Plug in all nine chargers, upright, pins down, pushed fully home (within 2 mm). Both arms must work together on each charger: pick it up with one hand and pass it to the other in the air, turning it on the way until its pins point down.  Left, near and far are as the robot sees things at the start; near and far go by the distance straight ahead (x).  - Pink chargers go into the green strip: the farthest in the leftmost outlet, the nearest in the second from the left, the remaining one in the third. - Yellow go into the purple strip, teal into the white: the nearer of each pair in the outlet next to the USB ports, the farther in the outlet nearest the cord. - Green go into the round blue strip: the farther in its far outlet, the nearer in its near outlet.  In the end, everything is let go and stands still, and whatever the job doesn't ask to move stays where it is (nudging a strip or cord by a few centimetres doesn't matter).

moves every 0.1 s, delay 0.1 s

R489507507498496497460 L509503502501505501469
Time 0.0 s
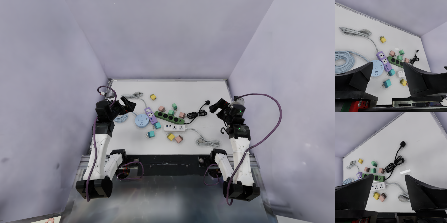C559 R577674361498547588586546477086 L440670368529533590586451491086

R477514514496492495460 L517506504502510503469
R479514514497493495466 L517506504502510503478
R480515519498493493493 L520506506503513504500
R484512523500495491500 L522504507505515505500
R479509526501493490500 L526503508506517505500
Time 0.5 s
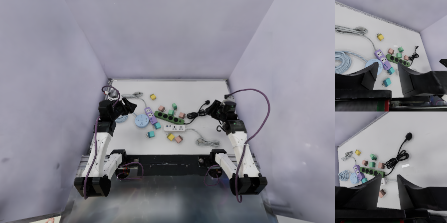C559 R568682364490556582590541483042 L445673369536535586586452483056

R474511528501490489500 L529505508506519505500
R476511530501490489500 L529505508506519505500
R476509530502490489500 L529504507507519506500
R474504532503490489500 L530504507508520506500
R471500534504489490500 L530503507508520505500
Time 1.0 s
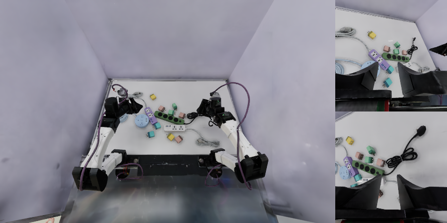C559 R555695371483567573595530495042 L455677371551536578583457465056

R472497536505489490500 L529503507508520505500
R471497536506489491500 L529502507508520505500
R471499535505488491500 L530501507508520505500
R470499535505488491500 L529497507509520504500
R469500535504488491500 L530494508510520504500
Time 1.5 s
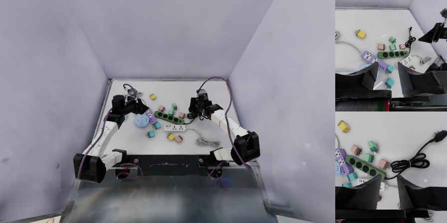C559 R543702380479573565598520509042 L465684373564540566577462448056

R468501535504487491500 L530489509512521503500
R469501534503487491500 L530487510512520503500
R469503534503487491500 L530489510512521503500
R468505533502487491500 L531490509511521503500
R468506530501486491500 L531491508511521503500
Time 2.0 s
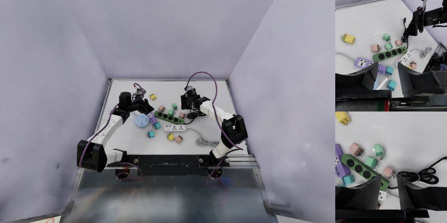C559 R530709391476577558596511525042 L474687375574541553566468432056

R470509527500487491500 L530491508510520502500
R474509523499488491500 L527491507509519502500
R478507519499489492500 L524491506508517501500
R482504515499490493500 L520492504507515501500
R489499510500493495500 L514493500506511500500
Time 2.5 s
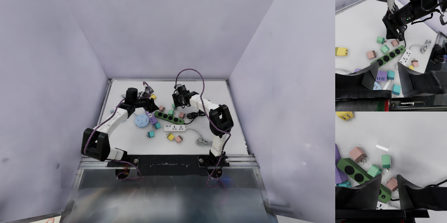C559 R520716399476582552593504537042 L483688378581541541553475419056

R493499506501495497500 L513494499504510500500
R496501504502496498500 L512494499504509500500
R496502505502496498500 L513494500503509500500
R495505506502497499500 L512494500503509500500
R494506506502497499500 L511494500503509500500
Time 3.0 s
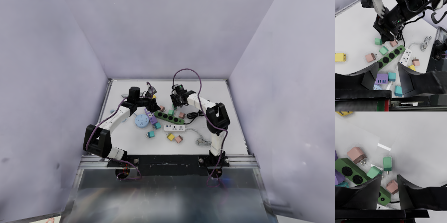C559 R519719400477584550592502540042 L486689378583542537548478415056

R494505507502497499500 L510493500503509500500
R494504507503497500500 L511494500502508500500
R494503507503497500500 L510494499502508499500
R494500506503497500500 L508493499502506499500
R495499505503498500500 L506493498502506498500
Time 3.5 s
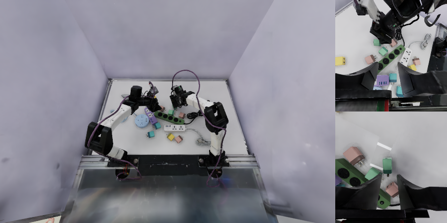C559 R518722400477584549591501541042 L488690379584543533545479413056

R496498504502498500500 L506492499502505498500
R496498504502498500500 L506492499501505498500
R497498504502498500500 L506492499501504498500
R497498504502498500500 L505493499501504499500
R497497504 L503496498
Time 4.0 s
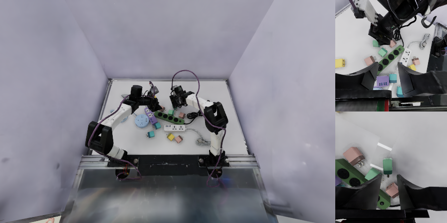C559 R518722401476584549591501542042 L489688379586541531542480412056

R497497503 L502498498
R497497503
R498497502
R498497502
R499497502
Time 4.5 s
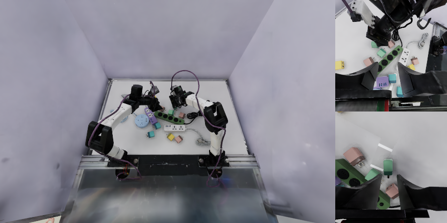C559 R518722401476583550590500543042 L489688378586541529540480411056

R499497502
R499497502
R500498501
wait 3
R500504499
R499508498501499501500
R500512498
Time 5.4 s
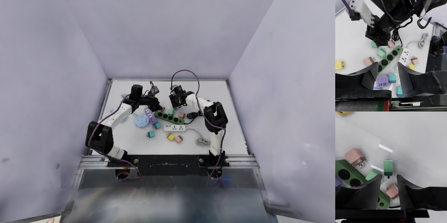C559 R517721402475582551590501543042 L489688378586541529540480411056

R501517497
R502517495
R502517495
R503518495
R504520494498500498500
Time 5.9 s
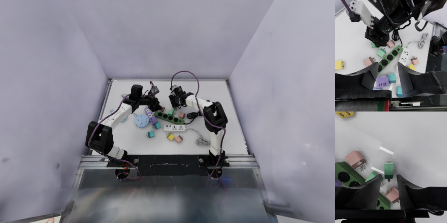C559 R516723403473581553590501543042 L489688378586541529540480411056

R504521493497500498500
R504521493497500498500
R504519493498500498500
R504516493
R504513493
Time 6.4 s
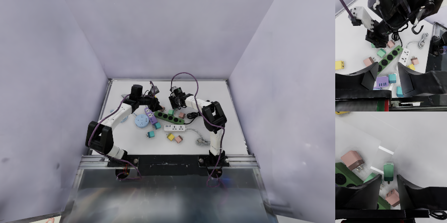C559 R516727403474581552590501543042 L489688378586541529540480411056

R504511494
R504511493498500498500
R504510493497500498500
R503506496
R502503498
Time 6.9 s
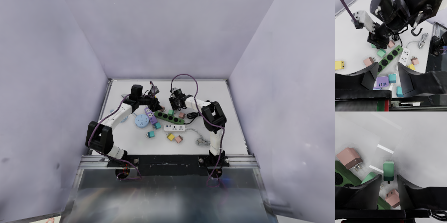C559 R517729401474582551590501544042 L489688378586541530540480411056

R502501499
R502501499
R502500499
R502500499
R502500499
hold
R503500500500501500500 L500500501
R504499501500502500500
R503499501500502500460
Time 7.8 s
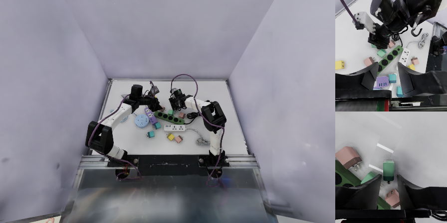C559 R517730401475582550590501544042 L489688379586541530540480411056

R502499501500502500460
R502499501500501500472
R502499501500501500475
R502499501500501500475
R501499501500501500475
R501491501
R502483501
R501468499501501501490
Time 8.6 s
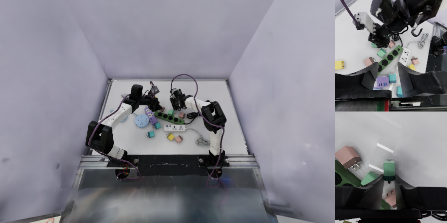C559 R517730401475583550590501544026 L489688379586541530540480411056

R500454499502500502490
R498450501504499504490
R491443500509495510490
R485442497514490515490
R482450492516486519490
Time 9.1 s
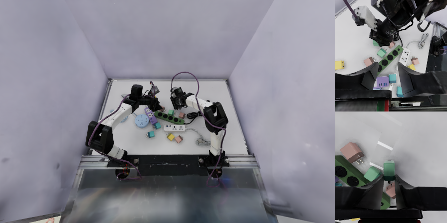C559 R518721398473583549589502546026 L489688379586541530540480411056

R480460489517483521490
R476466492518482523490
R473467495520481524490
R473463497521481525490
R473458498523481525490
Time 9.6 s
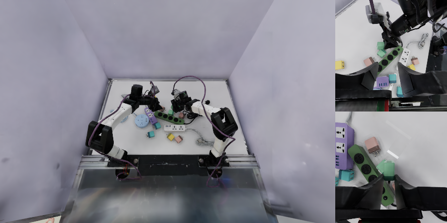C559 R514719389449571550578513561026 L489688379586541530540480411056

R472454499523481526490 L498500500501504501500
R472453498524481526490 L497500500502509503500
R473453496524480526490 L497500498503516505500
R474454494524480526490 L496503495503521506500
R475452492524480526490 L494507490502525507500
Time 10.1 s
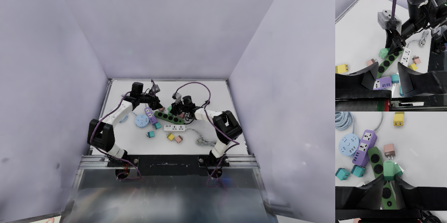C559 R507716384426549547561519577026 L490686382587542524532486406056

R476450491524480527490 L494509486502527508500
R476450490524480527490 L494510482501528508500
R478453489523480526490 L493509480500527507500
R483461492519485520490 L493509478498521505500
R486468491516486518490 L493508477497519504500
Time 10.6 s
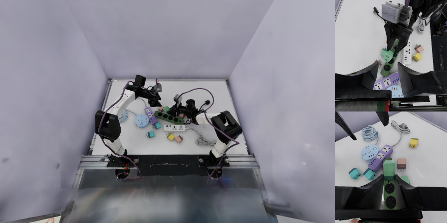C559 R500708380410521537540515590026 L490686383586550503506496400056

R489471491514488516490 L494506477496517503500
R490473491513488515490 L495503480497517503500
R493478492510491512490 L496503481496513501500
R494479492509491511490 L496504480495512501500
R495480492509492511490 L497503480495510501500
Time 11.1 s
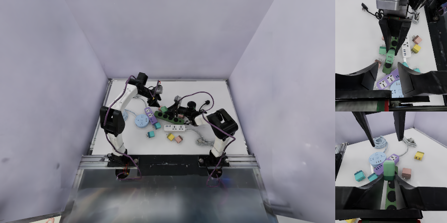C559 R497704377404507529529511595026 L489688381583555491490499401056

R494482491509492510490 L498501483495510501500
R495484490508492510490 L498501484495510501500
R496484492507494508490 L498501484494508500500
R497485493506495506490 L498502484494506500500
R498487495504496505490 L498502483493504500500
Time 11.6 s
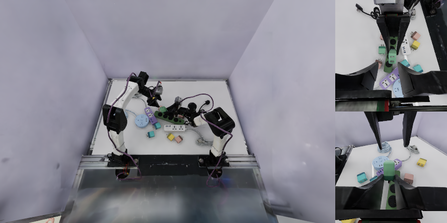C559 R495702376403498523523508597026 L489688382581557485481501402056

R499489495504497504490 L499501484494503499500
R499490496503497503490 L499500486494502499500
R500492497503498503490 L499501487494501499500
R500493497502498502490 L499501488494501499500
R500495498 L500501490495501499500
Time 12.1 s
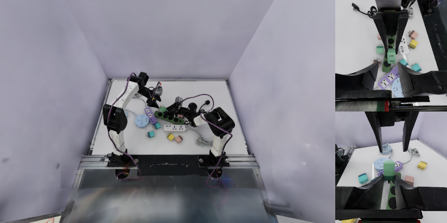C559 R495700375402495521520505598026 L488688380580557483480499402056

R500498499 L500501492496501499500
L501501495497500499500
L500502497
hold
hold
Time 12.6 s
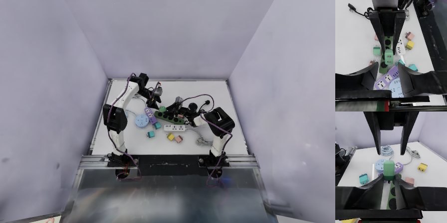C559 R495699374402494520519505598026 L488688377581555480479494402056

L500498502
L501498502
L501498502
L501498502
L500498502
L500498502
L500498501
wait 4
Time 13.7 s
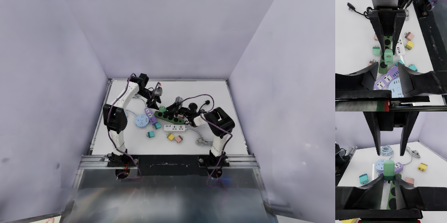C559 R495699374402494520519505598026 L488688377581555480479494402056

hold
hold
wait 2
L503504498
L506510496501499501500
L505510496
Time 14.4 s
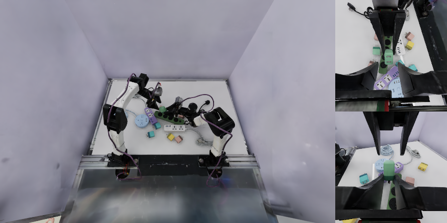C559 R495700374402495520519506598026 L488690377581555480480494402056

L506510496
L506508500
L505510500
L504508500
L503507500
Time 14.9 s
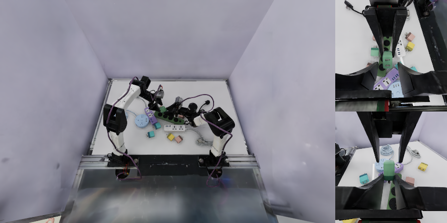C559 R495700374402495520519506598026 L491694376581555480480493402056

L503506500
L503508499
L503509499
L503508499
L501505500
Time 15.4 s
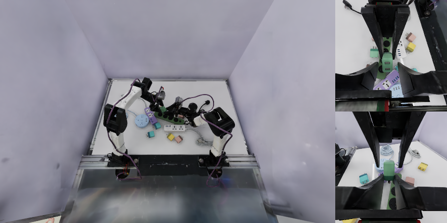C559 R495700374402495520520506598026 L493696375581555480480493402056

L499503501
L498501501
L498501500
L498501500
L498501500
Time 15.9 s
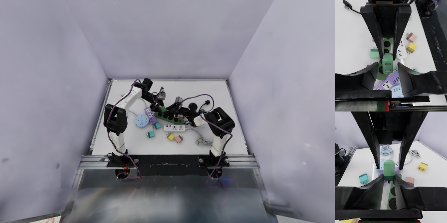C559 R495700374402495520520506598026 L493696375581555480480494402056

L498501500
L498502500
L499503500
hold
hold
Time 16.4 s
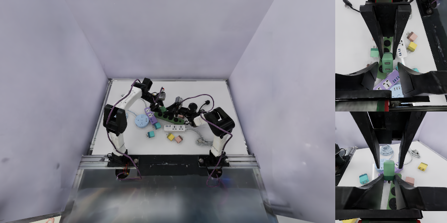C559 R495700374402495520520506598026 L493697375581556481481495402056

hold
hold
L500500500500500500460
L500500500500500500460
L500500500500500500460
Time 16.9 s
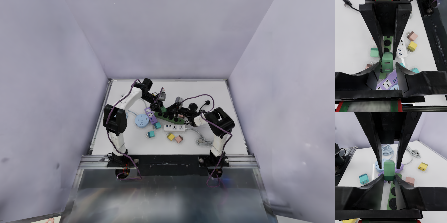C559 R495700374402495520520506598026 L493697375580556481481495402026

L500500500500501500475
L500500500500501500475
L500500500500500500475
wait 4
R500500499500500500523
R500499499500500500523
R500499499500500500522
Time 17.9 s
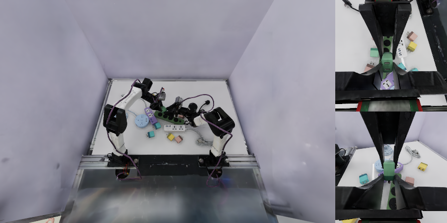C559 R495700374402495520520506598046 L493697375580556481481495402026

hold
hold
hold
hold
R507501499 L490503501501499503490
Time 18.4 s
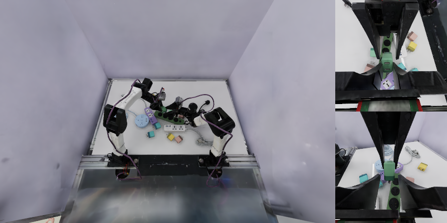C559 R495699374402495520520505598048 L493697375580556481481495402026

R513502499 L479507503502497507490
R521502497 L466512503503495512490
R524500496 L455515503504493515490
R520498494 L456513502504494514490
R517497493502497501500 L455513502504494515490
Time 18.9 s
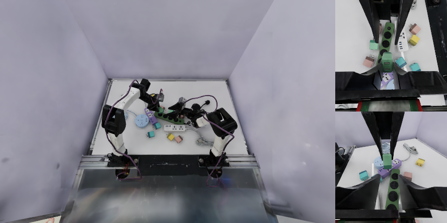C559 R502701374403496523523507597048 L483701376574566487487496401026

R516497492502497501500 L455515501504494516490
R516498492502497501500 L455517500504495516490
R510497494502497501500 L451517500504494518490
R504497495502497501500 L450516502505494518490
R500497495501496501500 L453515502504494517490
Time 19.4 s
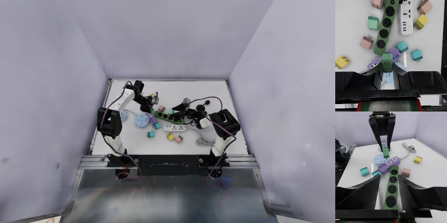C559 R507701373403495523523506597048 L469706377562578495495498400026

R500498496501497500500 L456515502504495516490
R500498496 L462513503504496514490
R500499497 L467512503504497512490
R500500498 L472509504504497510490
L478506504504498508490
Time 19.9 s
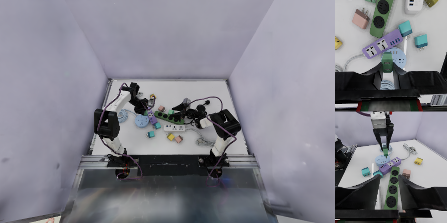C559 R507700372402495521521505598048 L457711376549587499500499400026

L483506505503499506490
L487507504503499504490
L489509504502499503490
L489511503502499503490
L489510504502499503490
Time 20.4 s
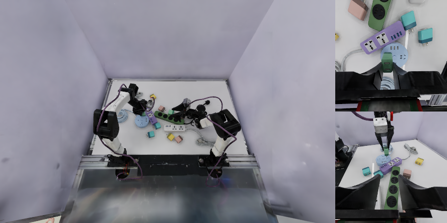C559 R507700372402495520520505598048 L453713376545589501501500400026

L489510504503499503490
L490507504502499502490
L492505504
L493501505
L494501504
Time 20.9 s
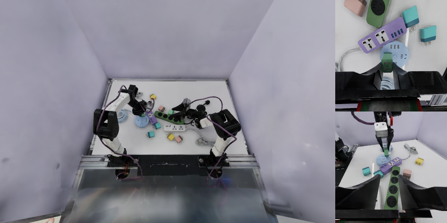C559 R507700372402495520520505598048 L452715376544590502502501400026

L494501504
L494501504
L495501503
L497501502
hold
hold
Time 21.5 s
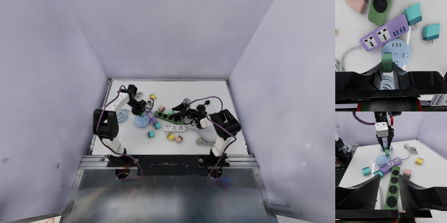C559 R507700372402495520520505598048 L451715377543590503502503400026

hold
hold
L500500499
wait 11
L500500499
L500500498
hold
hold
L500498500
L500497500
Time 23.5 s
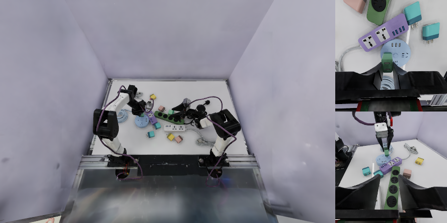C559 R507700372402495520520505598048 L451716377543590503502502400026

L500498500
L500497500
L500498500
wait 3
L500503500
L500505499498500500490
L500507499
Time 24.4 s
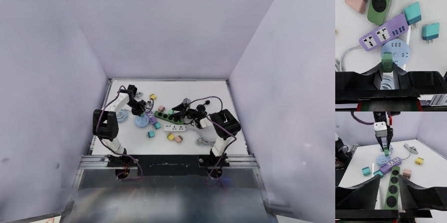C559 R507700372402495521520505598048 L451716376543590503502502400026

L500509499497500501490
L500511499496500501490
L500513498495500501490
L500516498494500501490
L500518498494500501490
L500520498493500501490
L500520498493500501490
L500520498493500501490
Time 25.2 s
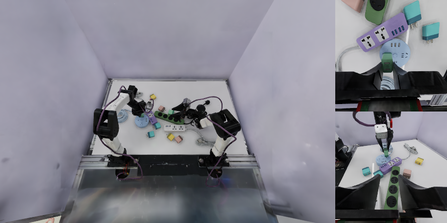C559 R507700372402495521520505598048 L451718376543590501502500400026

L500519498494500501490
L500520498493500501490
L500523497492500501490
L500500500500500500490
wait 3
L500499500
L500496500
L501495501501500500490
L503493503502501500490
L503493503
L502494502
L503494502
L502494502
L502495502
L502495502
L502495502
L502496502
L502496502
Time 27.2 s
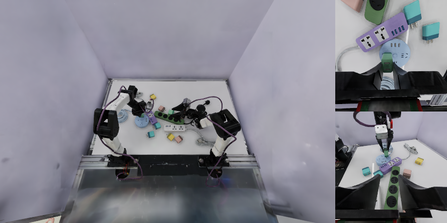C559 R507700372402495521520505598048 L451717376543590501502500400026

L501497502
L501498501
hold
hold
hold
